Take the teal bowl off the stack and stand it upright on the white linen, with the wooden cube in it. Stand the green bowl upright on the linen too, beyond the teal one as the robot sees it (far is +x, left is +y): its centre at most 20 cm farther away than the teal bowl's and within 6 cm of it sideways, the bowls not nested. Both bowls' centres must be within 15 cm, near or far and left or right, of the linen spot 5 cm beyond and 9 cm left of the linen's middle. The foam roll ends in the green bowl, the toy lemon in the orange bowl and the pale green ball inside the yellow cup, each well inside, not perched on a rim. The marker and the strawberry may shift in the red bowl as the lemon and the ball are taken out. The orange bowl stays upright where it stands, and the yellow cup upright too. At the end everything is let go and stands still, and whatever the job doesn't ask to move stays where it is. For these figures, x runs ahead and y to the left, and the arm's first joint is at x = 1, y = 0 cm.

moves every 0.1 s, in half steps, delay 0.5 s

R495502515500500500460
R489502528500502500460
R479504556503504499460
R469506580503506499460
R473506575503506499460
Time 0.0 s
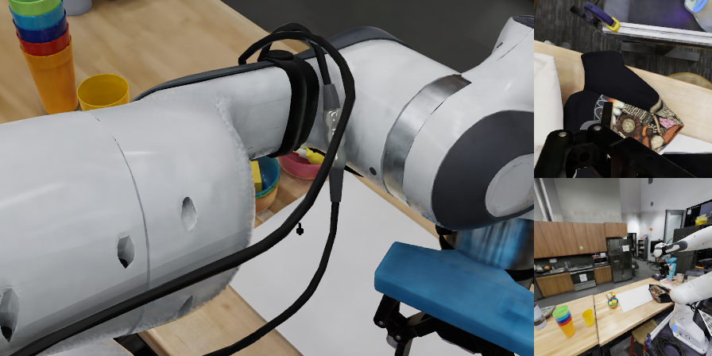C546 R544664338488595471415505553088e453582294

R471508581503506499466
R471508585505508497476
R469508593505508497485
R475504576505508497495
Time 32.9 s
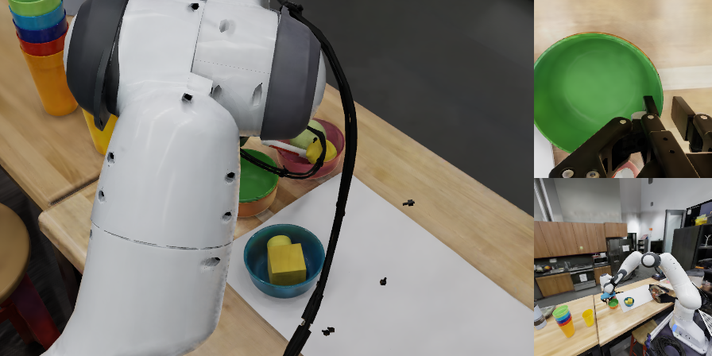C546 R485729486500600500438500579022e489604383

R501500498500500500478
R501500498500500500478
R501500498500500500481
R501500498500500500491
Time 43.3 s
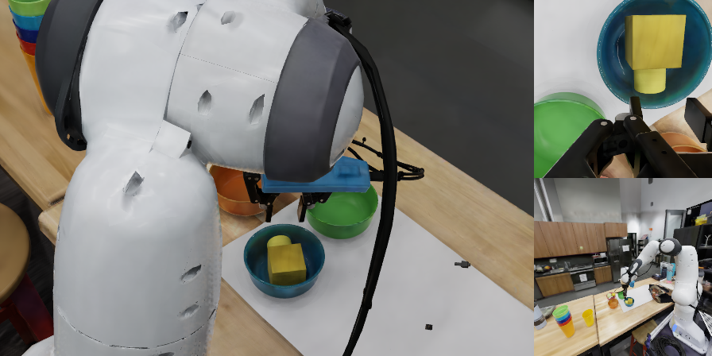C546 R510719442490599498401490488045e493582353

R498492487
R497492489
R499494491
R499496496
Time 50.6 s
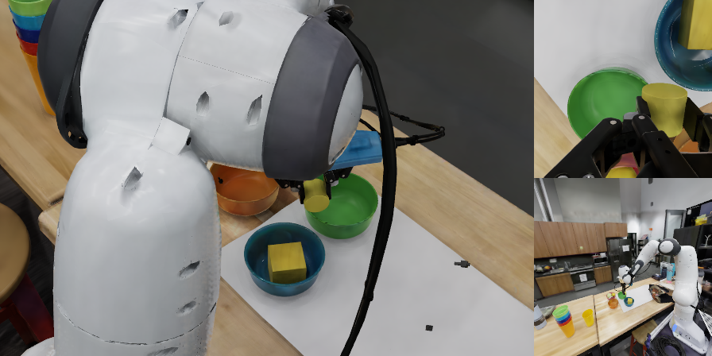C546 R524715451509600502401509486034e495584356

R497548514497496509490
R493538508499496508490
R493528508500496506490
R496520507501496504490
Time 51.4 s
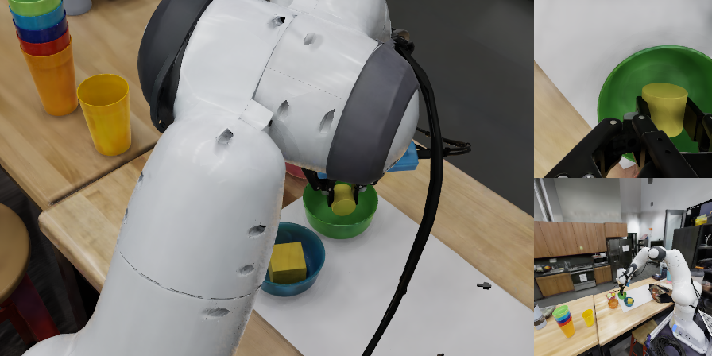C546 R533730460501600499401501488034e507596368

R498510506
R498504506
R498498506
R498496506
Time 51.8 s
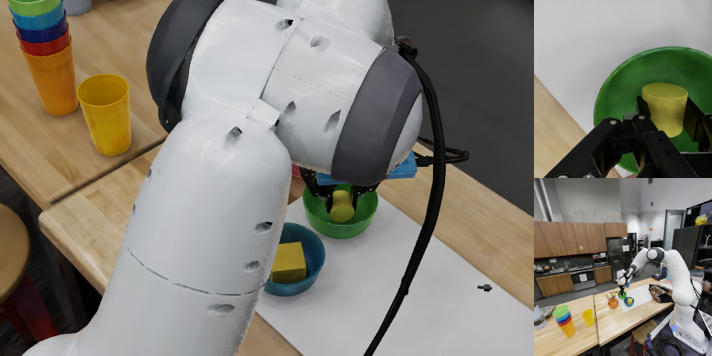C546 R533733460501600499401501488034e508597370

R499496504
R499496504
hold
hold
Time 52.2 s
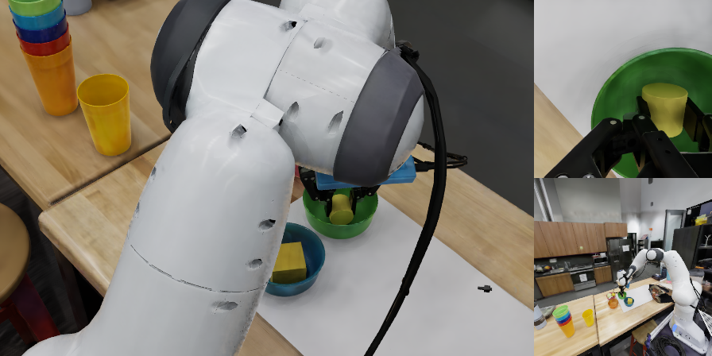C546 R533735460500600499401500488034e508598371

hold
hold
hold
R498500499502500501514
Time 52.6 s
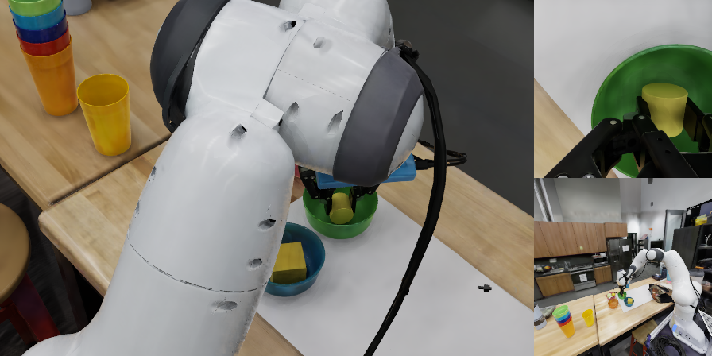C546 R533735461500600499401500486034e508598371

R498500499502500501514
R498500499502500501514
R497500497499502502508
R497500495
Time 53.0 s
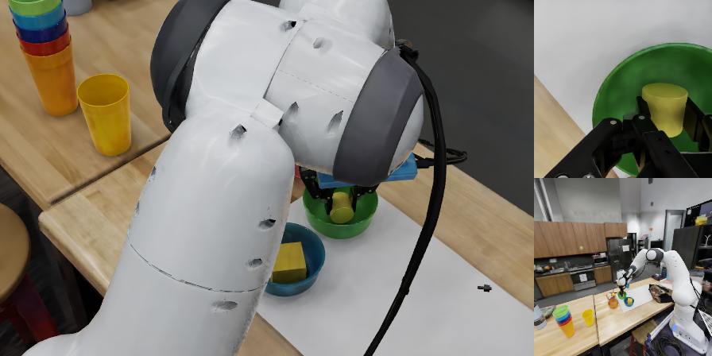C546 R533735461501600499401500486034e508598371

R497500495
R497500495
R497500495
R499500496
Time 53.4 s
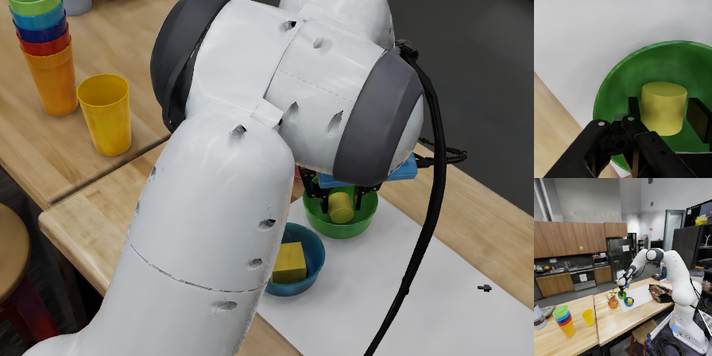C546 R533735461501600500401501485048e508598371

hold
hold
R501486498
R501474498
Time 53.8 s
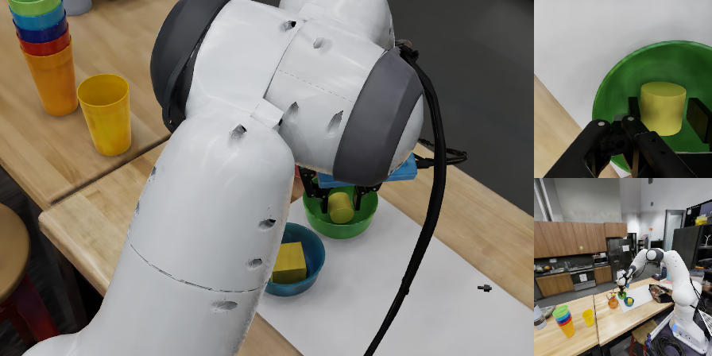C546 R533735461500600500401500486048e508598371

R501448498
R501422498
R491396520499502504523
R482378540499504508523
R474394565498504512521
R473420580497504514511
R473446588497504514500
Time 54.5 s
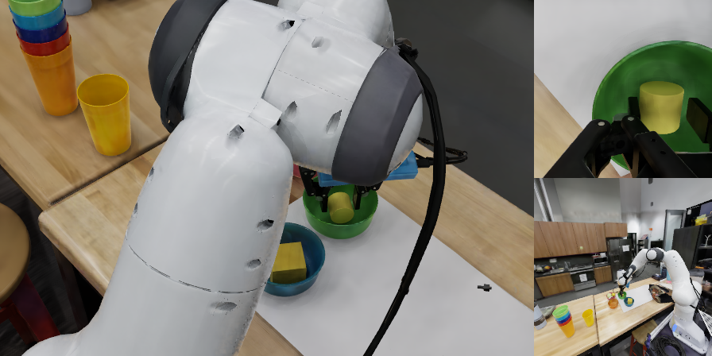C546 R533732461500600500401500486048e507597370

R481474570498504512500
R480494578498504512500
R479502588497506514500
R475502599497508514500
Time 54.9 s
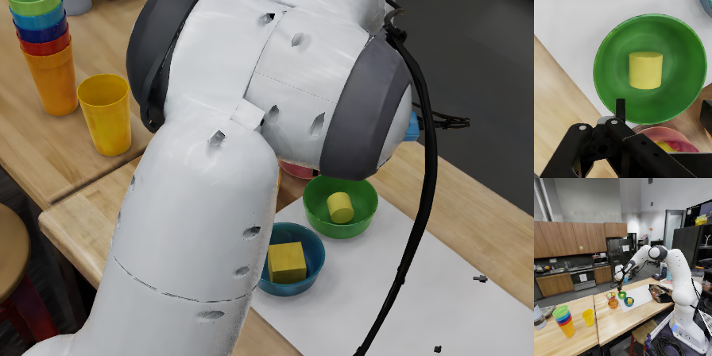C546 R530717467496600500401496488070e505594367

R480502584496508511500
R482506580497508509500
R486508573497510509500
R488508568497510508500
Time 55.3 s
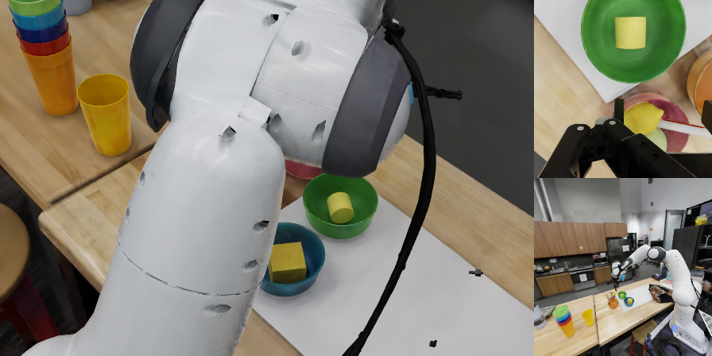C546 R526711477490599500401490489071e505598371

R490508562497510508500
R490506554498508506500
R495504540497508503500
R495506534497508503500
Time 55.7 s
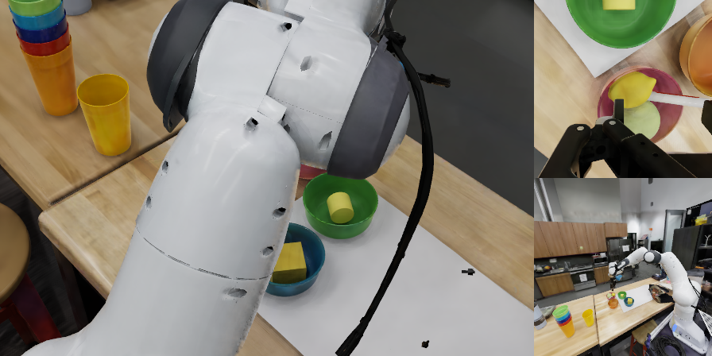C546 R523711486485599499402485490071e507604377

R496508530497508503500
R497508528497508501500
R497510528497508501500
R497510528497508501500
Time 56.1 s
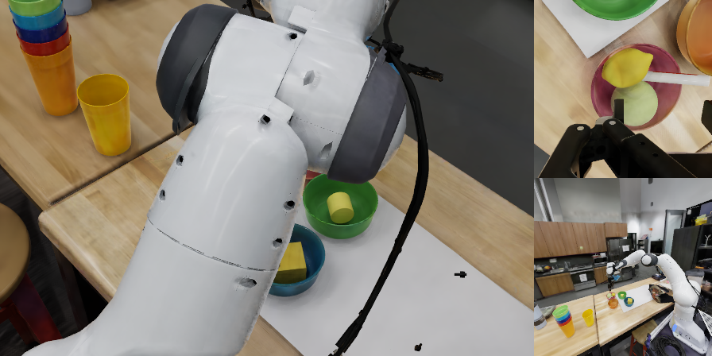C546 R521712493482598499402482491071e508610382

R498510525497508501500
R500506519497508501500
R501504515497508501500
R503502511497506501500
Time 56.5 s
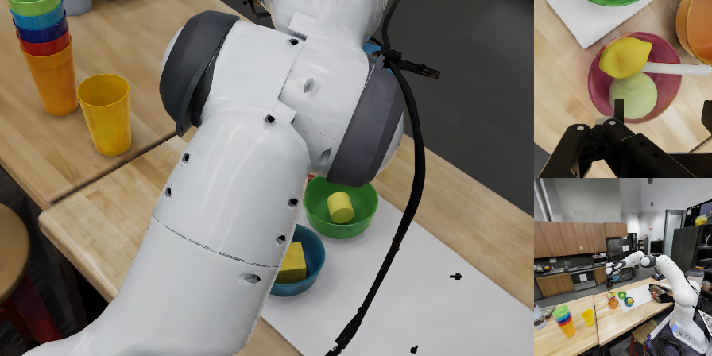C546 R520713496481598499402481491071e508613384

R501500509497506501500
R501500509498506499500
R499502508498506499500
R500502506
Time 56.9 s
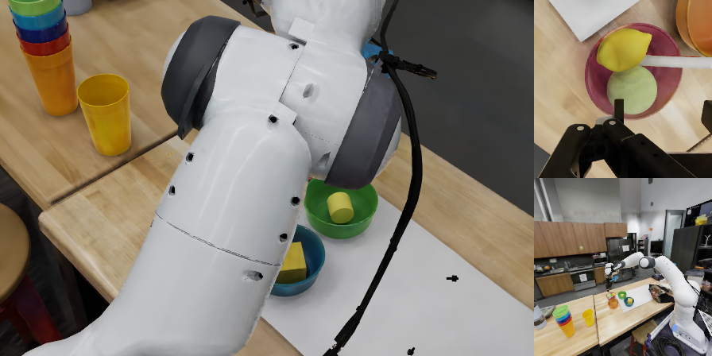C546 R520714498480598499402480492071e508616386

R501502503
hold
R504500499
R504500499
